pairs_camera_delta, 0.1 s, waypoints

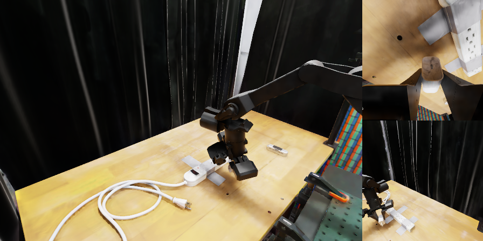R 185 154 683, 19 76 62, -17 -60 78, 22. Camera 513, 3 -89 -45

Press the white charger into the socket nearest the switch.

position x=-18 y=-22 z=+18 rotation rx=+8.6 ry=+3.9 rz=+26.0 grip=-12
